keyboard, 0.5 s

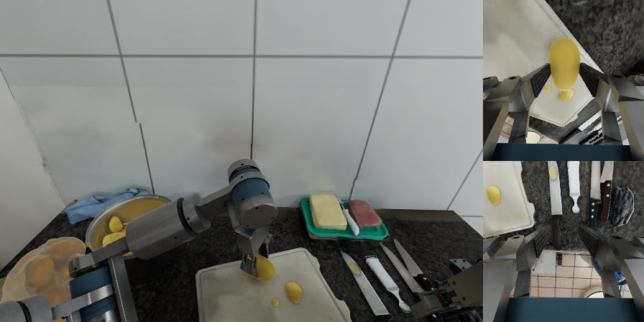R 388 501 253, 0 97 26, 100 -1 2, 52. L 50 566 412, 13 97 21, 53 -24 82, 53. Base. Camera 641, 0 50 87, 100 0 0

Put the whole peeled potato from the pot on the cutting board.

R> z2 L> d1 f5 l1 x16
